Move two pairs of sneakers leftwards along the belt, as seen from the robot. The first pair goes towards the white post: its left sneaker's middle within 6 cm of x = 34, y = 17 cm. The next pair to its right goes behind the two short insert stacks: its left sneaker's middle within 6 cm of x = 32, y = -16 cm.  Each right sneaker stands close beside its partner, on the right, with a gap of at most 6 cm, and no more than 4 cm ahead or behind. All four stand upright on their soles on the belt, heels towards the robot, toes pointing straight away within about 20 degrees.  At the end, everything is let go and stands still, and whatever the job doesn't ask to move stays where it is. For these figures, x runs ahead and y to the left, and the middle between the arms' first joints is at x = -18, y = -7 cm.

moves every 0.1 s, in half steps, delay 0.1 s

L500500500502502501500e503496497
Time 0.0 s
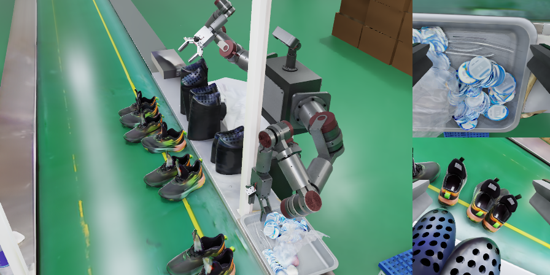C535 R467713756426560470441463572082e503698820 L548773520498600502463497593083e584727489

L504498501505506498500e515486488
R501498496 L503494503510510497500e528472483
L499490502515512501500e543464475
L495486502520510503500e557458472
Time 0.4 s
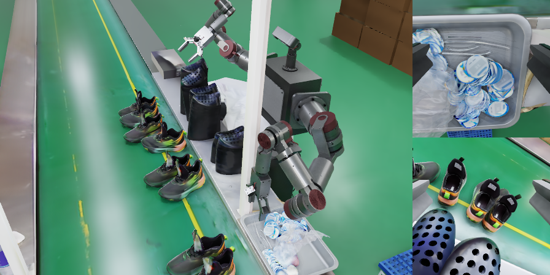C535 R467713756426560471441463572082e503698820 L547772522498600508470492595083e588723486

L487482500523508506500e565454473
L479476494525506513500e574454478
L469470486525500520500e579458482
L461464479523496525500e579464489
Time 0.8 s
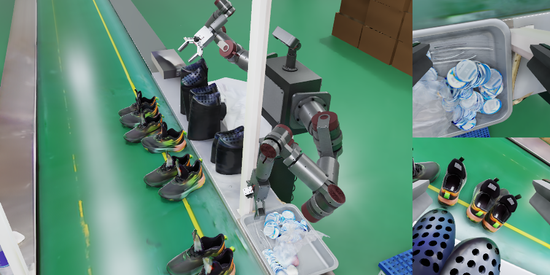C535 R467713756426560470441463572082e503698820 L543768522492596526480473594083e601714482

L460462470520494527500e573470493
L464466463514492525500e563476498
L469472467509492521500e549484501
L483482477506494513500e530490500
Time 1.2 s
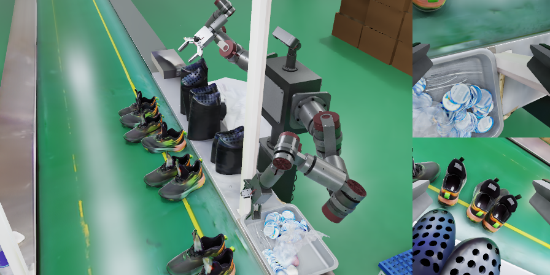C535 R467713756426560470441463572082e503698820 L535761517474589537485458589083e614708480

L495492490502496505500e513496500
hold
hold
hold
